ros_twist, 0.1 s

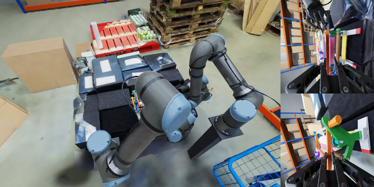R 352 -120 221, 2 90 -44, -23 -42 -88, 20. L 241 6 251, 89 -1 -46, -46 0 -89, 29. Camera -264 245 1146, 59 -12 -79, -22 -98 -1

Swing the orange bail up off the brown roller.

right_twist: {linear: {x: 0.016, y: -0.003, z: 0.047}, angular: {x: 0.08, y: 0.40, z: -0.16}}
right_gripper: {position: 0.020}
left_twist: {linear: {x: 0.000, y: 0.000, z: 0.000}, angular: {x: 0.00, y: 0.00, z: 0.00}}
left_gripper: {position: 0.029}
